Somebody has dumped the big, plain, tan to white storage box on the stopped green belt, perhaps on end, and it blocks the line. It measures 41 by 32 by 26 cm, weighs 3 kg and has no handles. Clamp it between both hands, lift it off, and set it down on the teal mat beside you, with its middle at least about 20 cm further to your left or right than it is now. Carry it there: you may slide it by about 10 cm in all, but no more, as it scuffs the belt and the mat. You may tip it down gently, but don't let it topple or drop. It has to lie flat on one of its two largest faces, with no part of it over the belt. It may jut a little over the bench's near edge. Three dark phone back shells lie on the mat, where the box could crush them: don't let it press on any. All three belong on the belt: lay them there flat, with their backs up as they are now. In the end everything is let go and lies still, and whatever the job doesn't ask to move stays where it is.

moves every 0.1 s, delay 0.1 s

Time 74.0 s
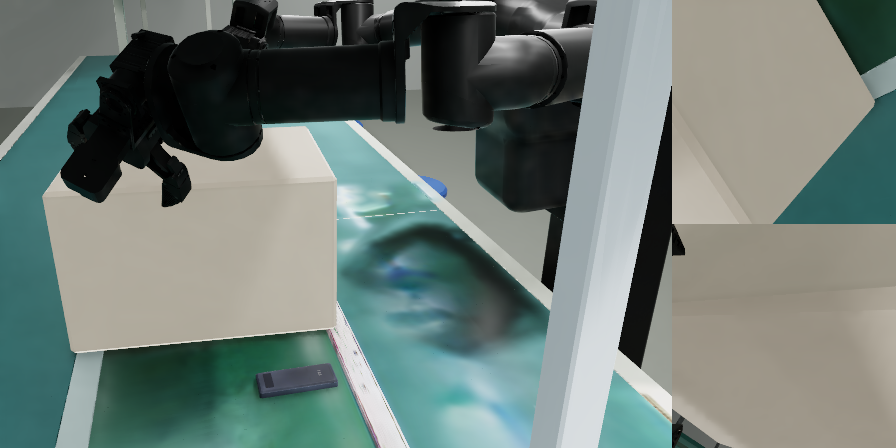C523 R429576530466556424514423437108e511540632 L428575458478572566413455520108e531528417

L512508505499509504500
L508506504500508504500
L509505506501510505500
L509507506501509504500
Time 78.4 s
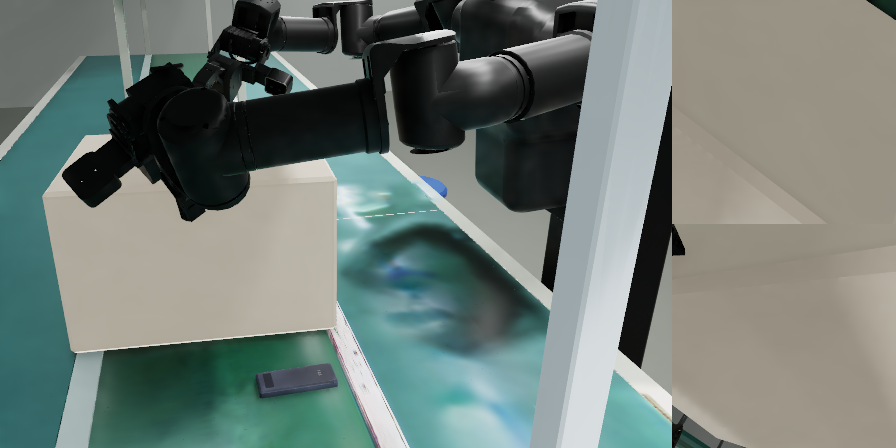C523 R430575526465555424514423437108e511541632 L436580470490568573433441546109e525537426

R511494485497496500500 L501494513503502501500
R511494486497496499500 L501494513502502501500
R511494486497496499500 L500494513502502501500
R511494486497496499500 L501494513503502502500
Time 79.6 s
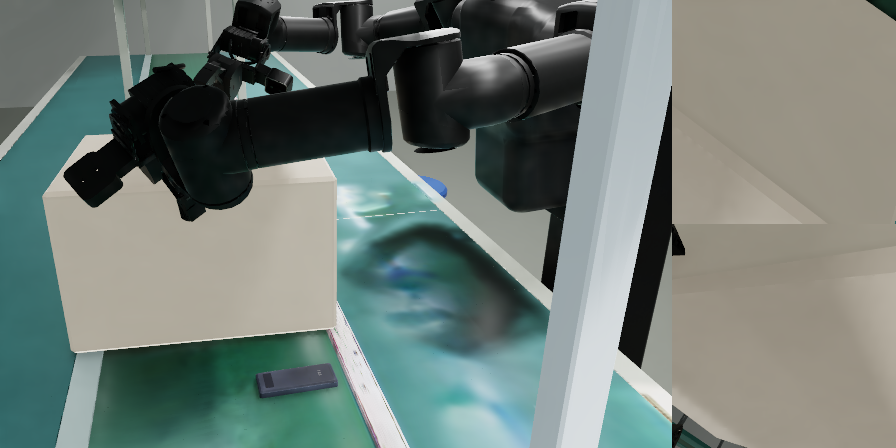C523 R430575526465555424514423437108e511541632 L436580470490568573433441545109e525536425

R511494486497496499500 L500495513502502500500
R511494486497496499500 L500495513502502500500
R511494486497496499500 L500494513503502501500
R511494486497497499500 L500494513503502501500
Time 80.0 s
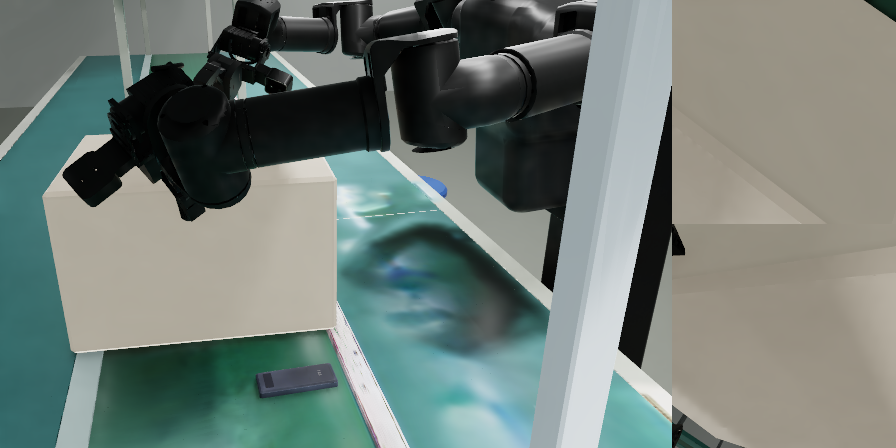C523 R430575526465555424514423437108e511541632 L436580470490568573433442546109e525536425

R511494486497497499500 L500494513503502501500
R511494485496496499500 L500494513503502501500
R511494486496496499500 L500494513503501501500
R511494486497496500500 L500494513503501501500
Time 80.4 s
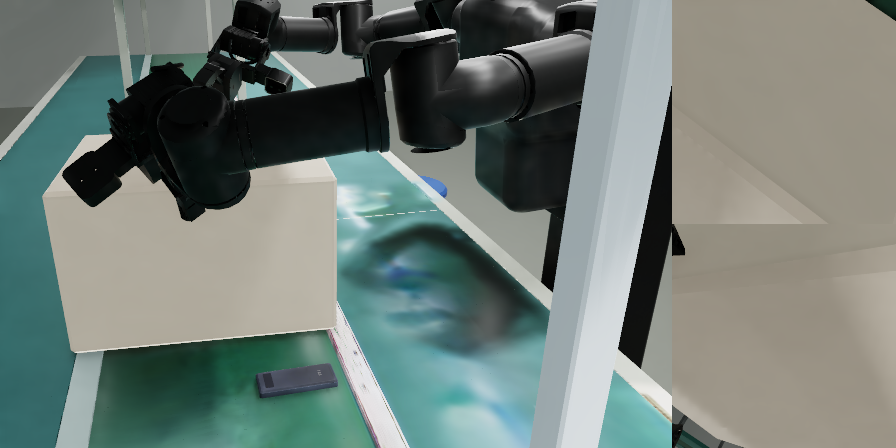C523 R430575526465555425513423437108e511541632 L436580470490568573433441546109e525536426

R511494485497496500500 L501494513503502501500
R511494485497496499500 L501494513503502501500
R511494486497496499500 L500494513503502501500
R513492483496496499500 L500492517503503502500
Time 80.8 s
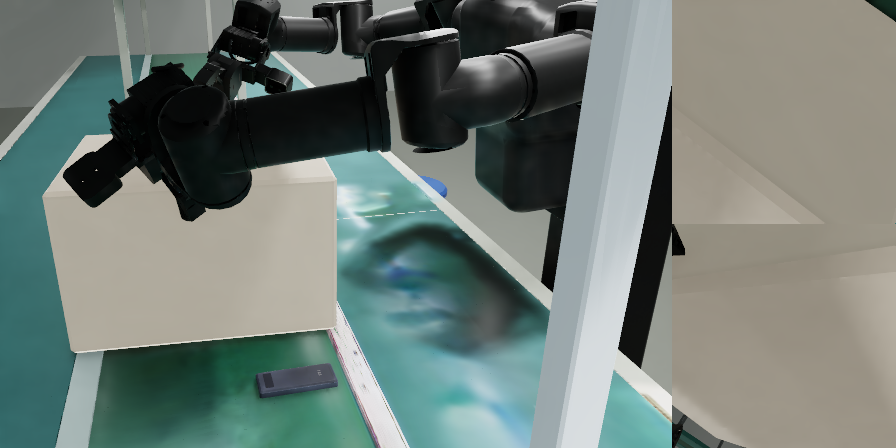C523 R430575526465555425514423437108e511541632 L436580470490568573433441546109e525536425

R514489481495495499500 L500490520504503502500
R516487479495495499500 L500488523505503502500
R516487479495495499500 L500488523505503502500
R517485477494494500500 L499485525505503503500
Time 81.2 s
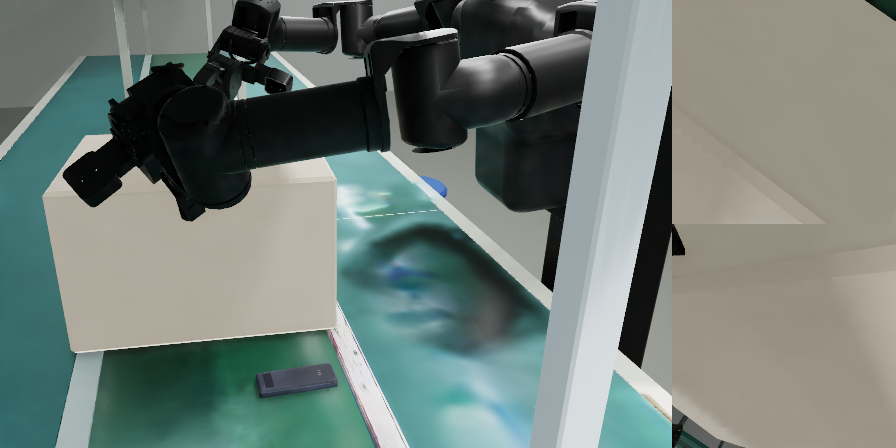C523 R430575526465555425513423437108e511541632 L436580470490568573433441546109e525536425

R519482474493493500500 L499482528506503503500
R520480472493493500500 L499479530507504503500
R519477472492493500500 L498477531508504504500
R519474471492493500500 L498474531508504504500
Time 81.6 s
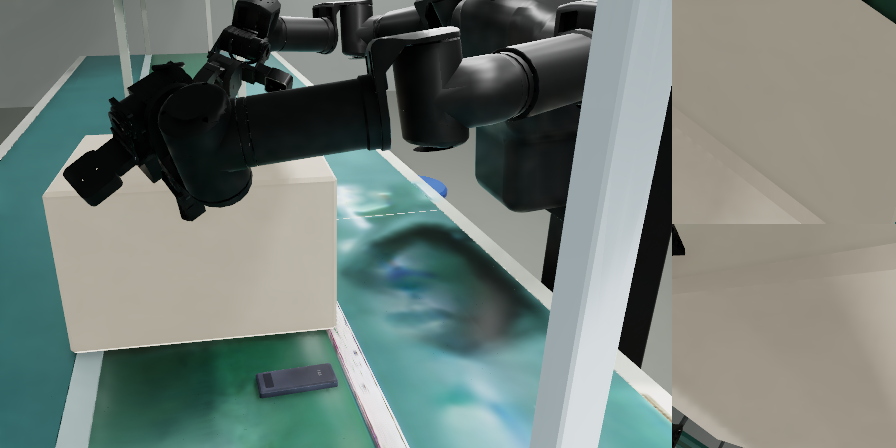C523 R430575526464556425513423437108e511541632 L436580470490569572433442546109e525536425

R519472473491493501500 L498471533509504504500
R519469475491493501500 L498469536509504504500
R520468477491493501500 L499468537509504505500
R520467477491493500500 L499467537509504505500
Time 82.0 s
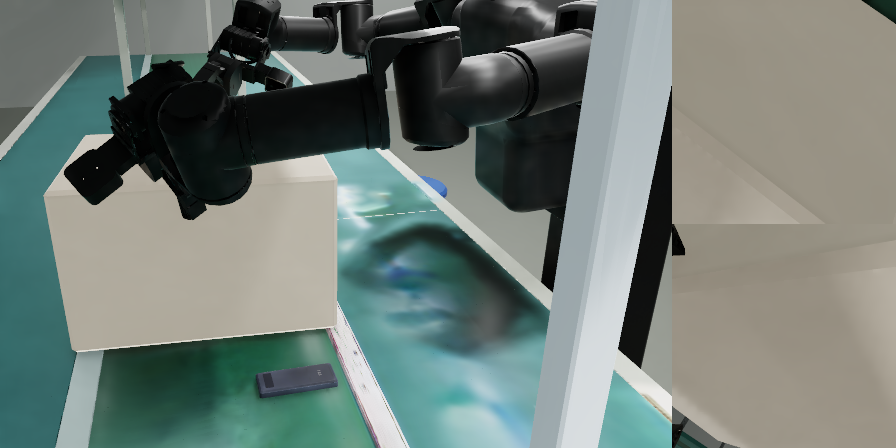C523 R430575527464556425513424437108e511541632 L436580472491569572433442546109e525535424

R521466476491493500500 L499467535508504504500
R521466476491493501500 L499467536508503504500
R522467478491492501500 L500468538509504505500
R523468480491492501500 L501470539509504505500
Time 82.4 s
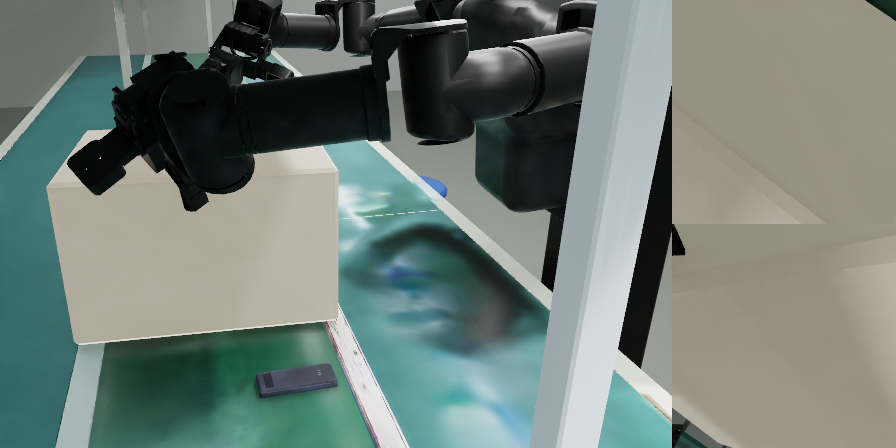C523 R430573529464556426513424436108e512540633 L437578474491569572433442546109e526533423

R522469481490493500500 L501471540508504504500
R521468481490493500500 L502470540508504504500
R523469480490493500500 L502471539508504504500
R523469480490493501500 L502471539508504504500
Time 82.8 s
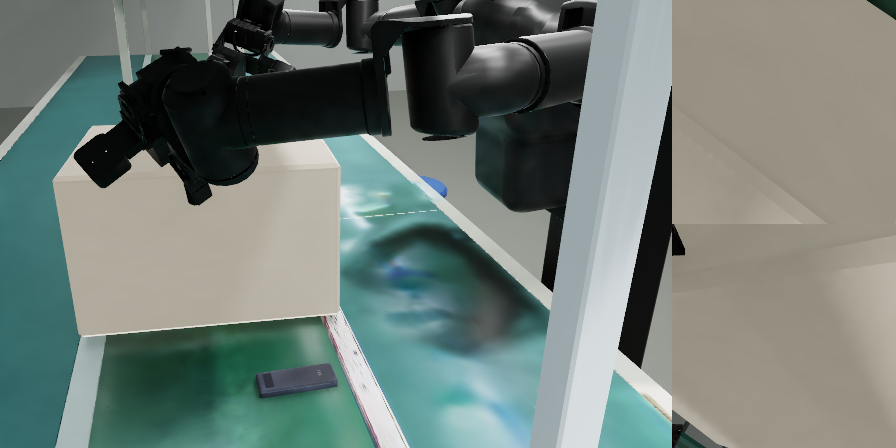C523 R431572533464556426513424436108e514538635 L438577478491569572433442547109e527531421

R522469480490493501500 L502471539508504504500
R522469480490493501500 L502471539509503504500
R522470480490493500500 L503471539509503504500
R522470480490492500500 L504471539508504504500
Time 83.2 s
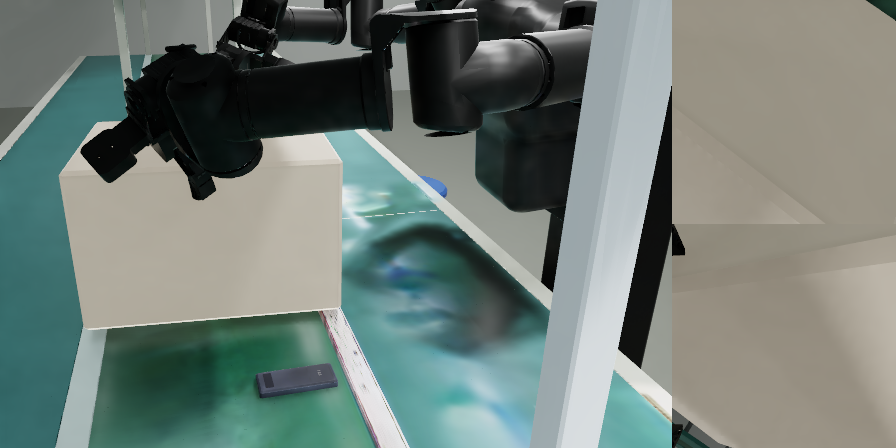C523 R432572537463556426512424436108e517537638 L438577481491568573433442547109e528530420

R522470480490492500500 L504470539508504504500
R521470481490493500500 L503470540508504504500
R519470479490494500500 L503470538509504504500
R520471478490493501500 L504471537508504504500
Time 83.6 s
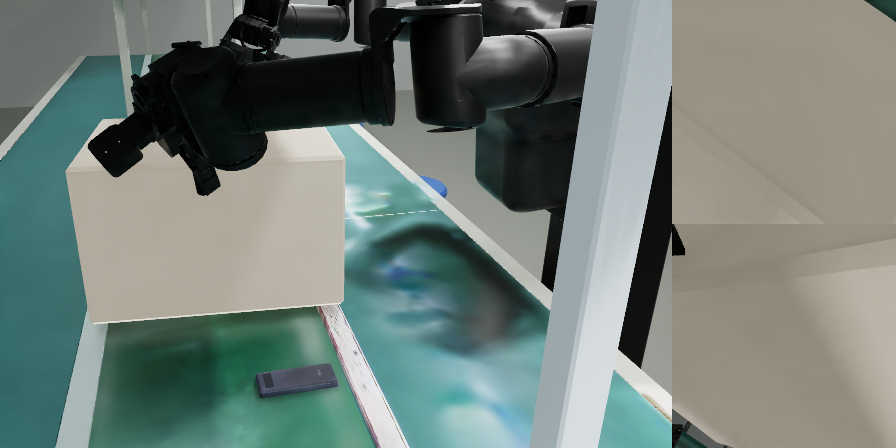C523 R434571540464556426512424436108e519535639 L439576485491568572434442547109e529529419

R521472479490493501500 L504472538508504504500
R522472480491493501500 L505472539508504503500
R522473481491493501500 L506473539508504503500
R522473481491493500500 L506472539508504504500
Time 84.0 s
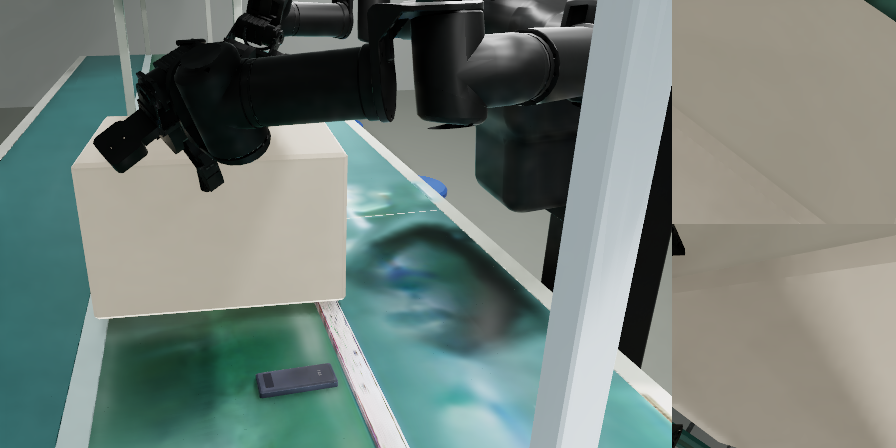C523 R434571543463556426512424437108e521534641 L440576488492569572434442547109e529528419

R522473481491493500500 L506472539508503504500
R522473480490493501500 L506472538508503503500
R522473480490492501500 L506472538508504503500
R522473480491492501500 L506472538509504503500
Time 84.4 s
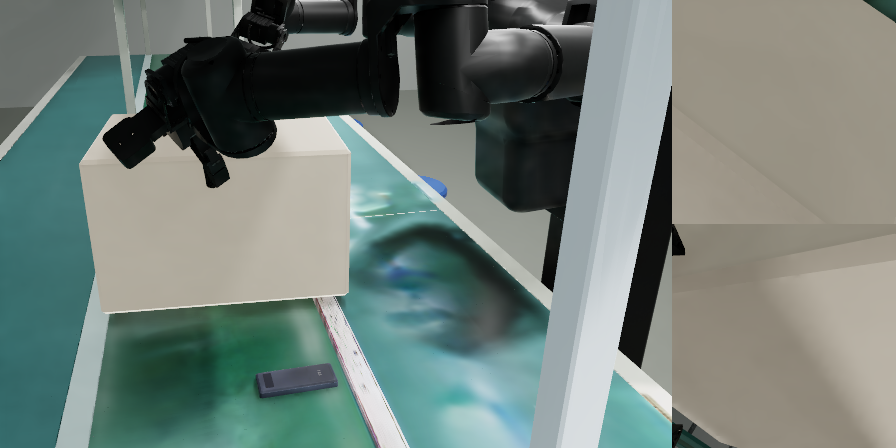C523 R436570547463556426512424437108e524532643 L442576492492569572434442548109e529527418

R521473481491493500500 L507472539509504504500
R519473482490494500500 L507472540508504504500
R520473480490493500500 L507472538508504503500
R521474479490493501500 L507473537508504503500
